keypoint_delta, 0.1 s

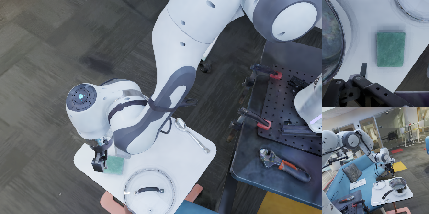R -170 865 326, 0 100 0, -12 0 -99, 88. Camera 974, 0 87 50, 100 0 0

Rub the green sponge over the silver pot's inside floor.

R499539498499500494501500506
